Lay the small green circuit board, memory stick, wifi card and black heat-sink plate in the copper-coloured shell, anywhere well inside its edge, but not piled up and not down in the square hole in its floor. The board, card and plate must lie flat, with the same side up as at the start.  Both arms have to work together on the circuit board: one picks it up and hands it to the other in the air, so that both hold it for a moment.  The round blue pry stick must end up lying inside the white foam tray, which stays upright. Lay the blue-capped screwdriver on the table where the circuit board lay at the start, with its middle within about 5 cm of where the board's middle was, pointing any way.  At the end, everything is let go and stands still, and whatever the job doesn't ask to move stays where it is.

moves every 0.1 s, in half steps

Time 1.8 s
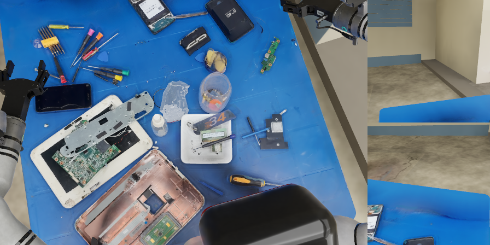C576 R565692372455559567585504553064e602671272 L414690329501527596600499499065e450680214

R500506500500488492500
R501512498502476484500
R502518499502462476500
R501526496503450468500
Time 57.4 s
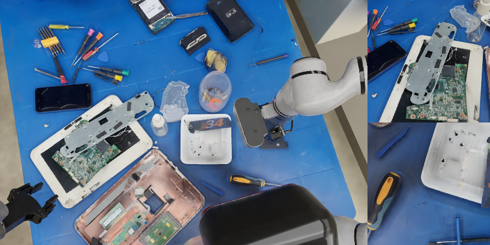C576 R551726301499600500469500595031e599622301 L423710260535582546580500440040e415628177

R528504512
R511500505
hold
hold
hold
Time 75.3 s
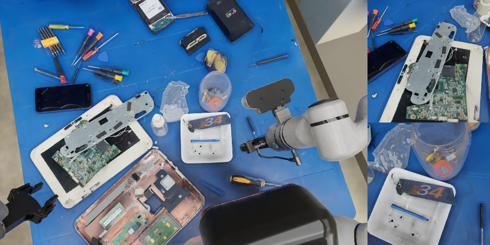C576 R541718289483598510591512540044e605639296 L423710260535582546580500440040e415628177

hold
hold
hold
hold
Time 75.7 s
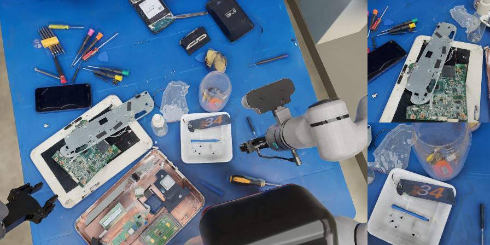C576 R541717289483598510591512540044e605639296 L423710260535582546580500440040e415628177

hold
hold
hold
hold
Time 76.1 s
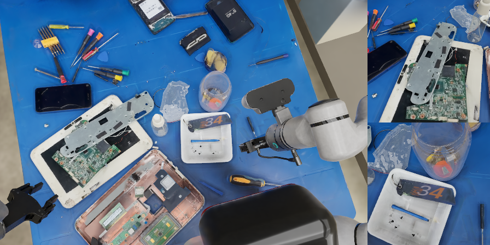C576 R541717289483598510591512540044e605639296 L423710260535582546580500440040e415628177

hold
hold
hold
hold
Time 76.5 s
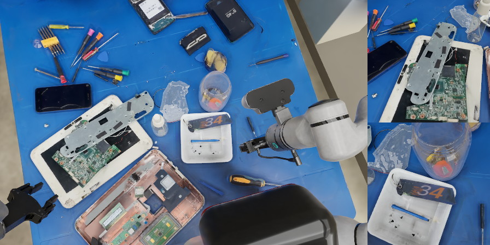C576 R541717289483598510591512540044e605639296 L423710260535582546580500440040e415628177

done
